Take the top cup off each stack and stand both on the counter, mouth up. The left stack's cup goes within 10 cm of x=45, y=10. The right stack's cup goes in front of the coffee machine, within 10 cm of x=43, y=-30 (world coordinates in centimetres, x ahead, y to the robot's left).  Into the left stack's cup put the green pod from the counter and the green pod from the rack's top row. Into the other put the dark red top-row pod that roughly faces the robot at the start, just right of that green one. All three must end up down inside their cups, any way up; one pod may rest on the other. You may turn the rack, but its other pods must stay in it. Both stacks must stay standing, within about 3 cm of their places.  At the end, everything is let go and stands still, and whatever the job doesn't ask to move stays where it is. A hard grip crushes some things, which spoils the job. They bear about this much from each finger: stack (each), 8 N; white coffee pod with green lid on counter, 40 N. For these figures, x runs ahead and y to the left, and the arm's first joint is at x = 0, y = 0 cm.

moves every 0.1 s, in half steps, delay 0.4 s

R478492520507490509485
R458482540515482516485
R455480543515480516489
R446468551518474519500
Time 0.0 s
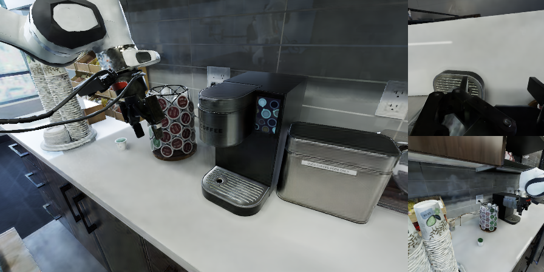C528 R464564363524596486428527563087e360475295

R436462553522470523500
R444466544520474520500
R439464546522474521500
R434464548523470523500
R442468543518474519500
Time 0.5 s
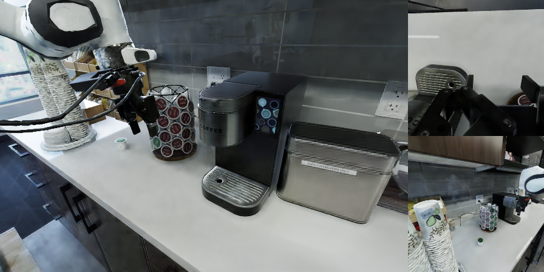C528 R458563370517598495420517558072e360475294

R439464546520472520500
R433462550524470521500
R442466543521474518500
R439464546523472519500
R433462550525470520500
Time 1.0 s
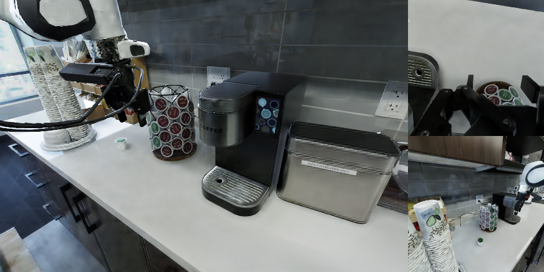C528 R448558380505599510411500546072e359475290

R439464544524474517500
R437462545525472518500
R433460550528470517500
R440464542524474515500
R437462545526474516500
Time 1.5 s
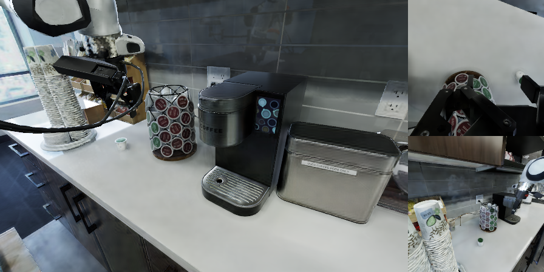C528 R438554389492597523406484531072e360476288

R432460548530472517500
R441464540527474514500
R438462543529474513500
R432460548531472513500
R439464540528476512500
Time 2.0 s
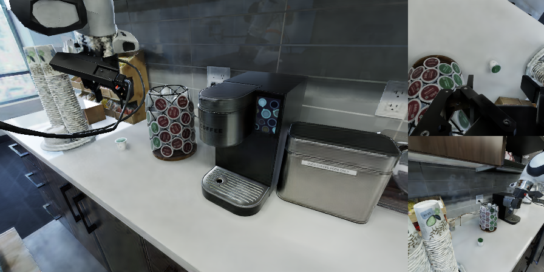C528 R427550398479591535405472514072e361476286

R436464543532476512500
R432462546536474511500
R442468537531478509500
R439468540533478508500
R435468545538478507500
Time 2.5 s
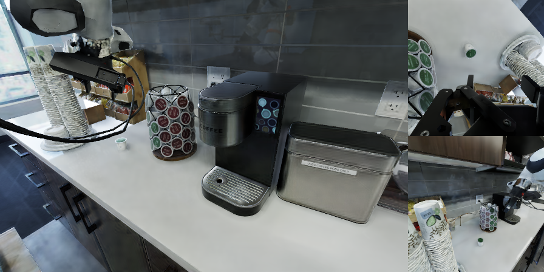C528 R416544408466582546407464495072e363476285

R444472537534482506500
R441472540536482507500
R438468543540482506500
R447472536537484505500
R441472538537484505500
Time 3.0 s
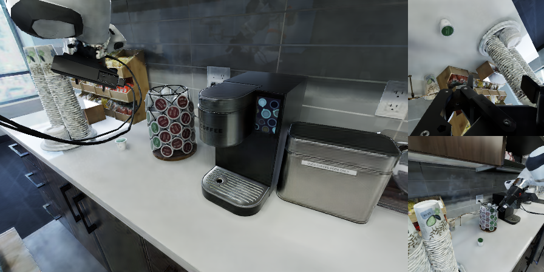C528 R405539416454570554411461475072e365476284

R438468543538484505500
R446472538535486504500
R445472542537486503500
R441470547539486504500
R448476543535490502500
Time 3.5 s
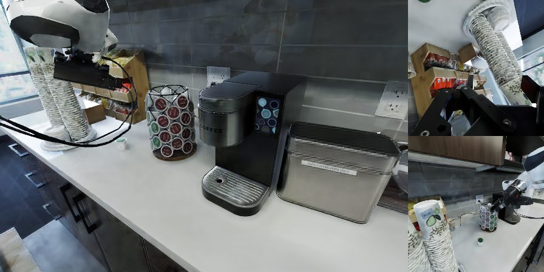C528 R394534424444556562417464457072e367476284

R444478548537490503500
R441476551540490502500
R450478546535490502500
R446478549538492501500
R442474554540492500500
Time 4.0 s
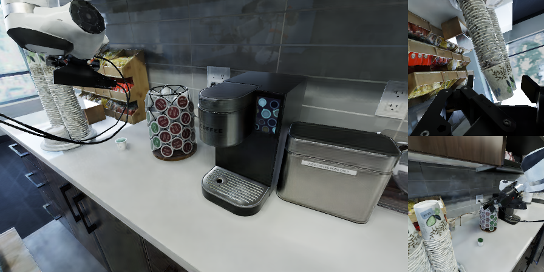C528 R383528432437540567423472443072e369476285

R451476548536494500500
R446476551537494498500
R447474551537496498500
R450470550536496500500
R465478538528498499500
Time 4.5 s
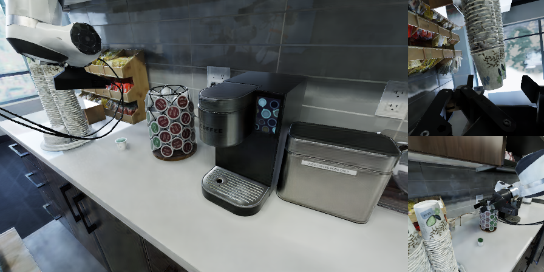C528 R371523440431522569427485433072e371476289

R470480536524498498500
R474478531522498499500
R472476530522498499500
R473480528520498499500
R476482525518498498500
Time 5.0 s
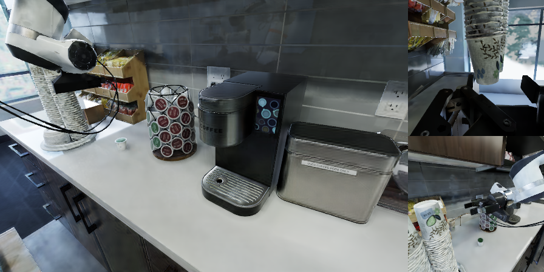C528 R362520447430508571429497430072e372475294

R479484524515498499500
R481484523515498499500
R482486521515498499500
R480486520513498498500
R485488518511498500500
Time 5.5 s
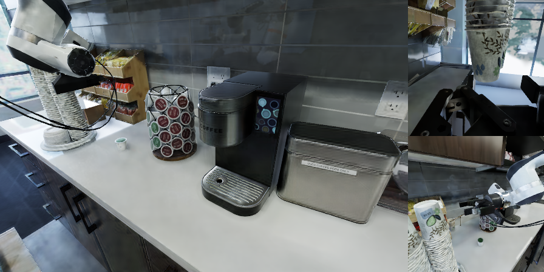C528 R358518450429502571429504429072e372475297

R488490515509500499500
R491490512507500498500
R494490511
R494490511
R494492511
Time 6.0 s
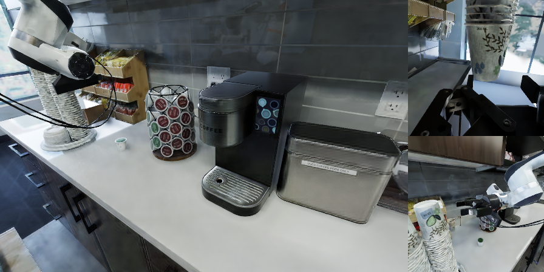C528 R355517452429498570430507429072e371475299

R495494509
R495498507
R499498504
hold
hold
